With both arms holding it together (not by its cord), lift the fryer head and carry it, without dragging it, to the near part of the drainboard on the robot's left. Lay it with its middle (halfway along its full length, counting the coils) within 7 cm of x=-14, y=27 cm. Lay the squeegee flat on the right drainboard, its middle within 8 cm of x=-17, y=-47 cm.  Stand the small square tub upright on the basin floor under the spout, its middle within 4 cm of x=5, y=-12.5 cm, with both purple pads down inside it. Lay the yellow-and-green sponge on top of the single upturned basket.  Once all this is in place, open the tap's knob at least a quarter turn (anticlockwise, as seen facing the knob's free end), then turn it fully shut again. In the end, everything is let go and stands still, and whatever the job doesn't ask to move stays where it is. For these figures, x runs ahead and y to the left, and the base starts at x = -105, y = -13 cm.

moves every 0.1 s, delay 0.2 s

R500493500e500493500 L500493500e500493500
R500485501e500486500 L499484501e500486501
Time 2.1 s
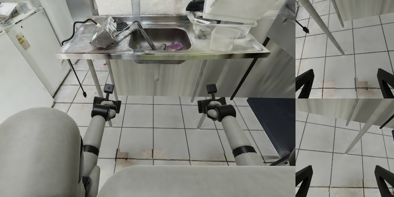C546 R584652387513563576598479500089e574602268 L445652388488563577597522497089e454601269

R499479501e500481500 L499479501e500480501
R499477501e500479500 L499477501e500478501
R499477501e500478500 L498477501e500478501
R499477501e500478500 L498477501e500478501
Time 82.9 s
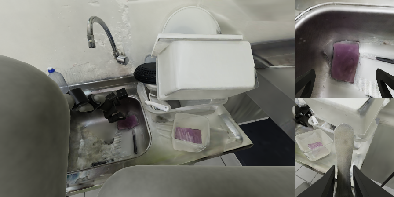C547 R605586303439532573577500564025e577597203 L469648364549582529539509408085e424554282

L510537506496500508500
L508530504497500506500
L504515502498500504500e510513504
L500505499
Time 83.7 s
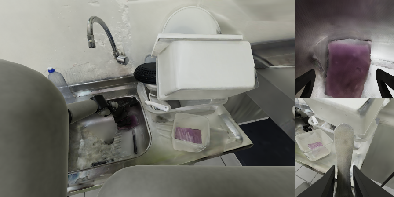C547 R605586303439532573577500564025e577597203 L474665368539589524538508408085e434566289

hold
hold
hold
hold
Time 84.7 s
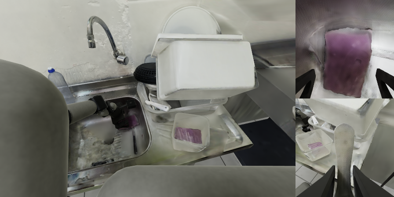C547 R605586303439532573577500564025e577597203 L469668366534592519534507406085e435566289

L501503500499507503500
L499504499499507503500
L502504500499504501500
L504504502
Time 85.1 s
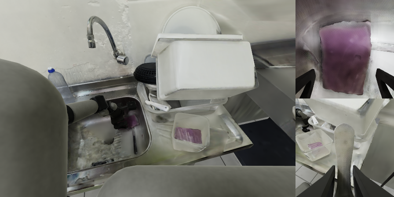C547 R605586303439532573577500564025e577597203 L469670365531594515526506404085e437567291

L505505502
L504505502
L503507499
L504507499
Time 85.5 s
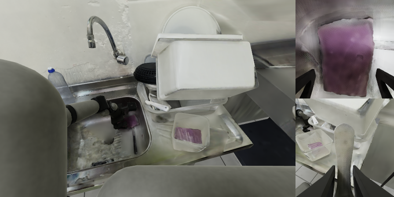C547 R605586303439532573577500564025e577597203 L468672366531594515525507404085e439568292

L504503500
L505502501
L504502501
L504503500
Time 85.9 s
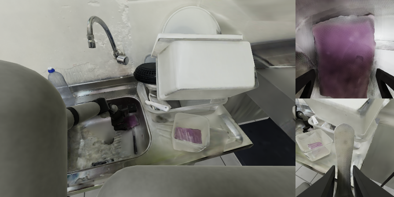C547 R605586303439532573577500564025e577597203 L468674366531594514525506404085e440569292

L504503500
L503502500
L503502501
L503502501
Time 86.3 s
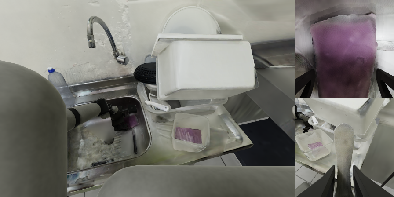C547 R605586303439532573577500564025e577597203 L469676366531594514525506403085e441570292

L504502500
L500500500
hold
L500499499
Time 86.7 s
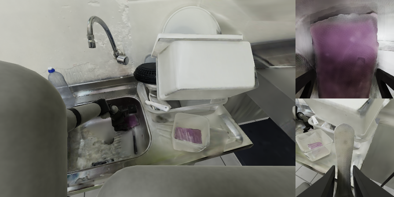C547 R605586303439532573576500564025e577597203 L469676366531594514525506403085e442571292

hold
L502499500500500500460
L502498500500500500460
L503498501500500500460
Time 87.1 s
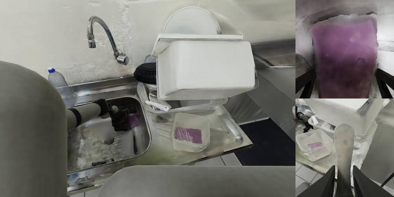C547 R605586303439532573577500564025e577597203 L469676366531594514525506403071e442571292

L502499501500500500460
L501499500500500500460
L500499500500500500460
L500486499
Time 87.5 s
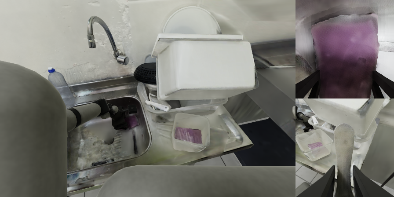C547 R605586303439532573577500564025e577597203 L469676366531594514525506403066e441570292

L500473499
L497455496503501500490
L491443493504502501490
L488440484505503502490
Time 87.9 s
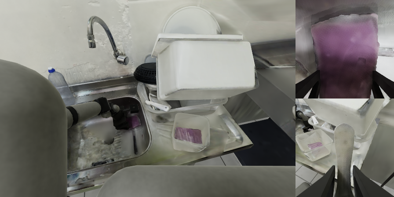C547 R605586303439532573577500564025e577597203 L472667363533593513523505403066e435563290

L487442480506503502490
L491443476505503501490
L494444476505503501490
L504446474506504501490
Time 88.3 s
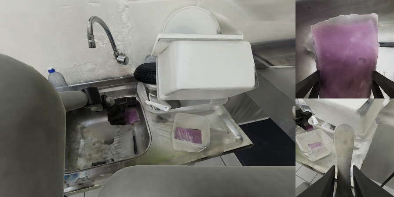C547 R605586303439532573577500564025e577597203 L471645353534593516517511402066e424546282

L512450471507505501490
L524458468506505501490
L530464469506505501490
L537470468507506500490e496488487
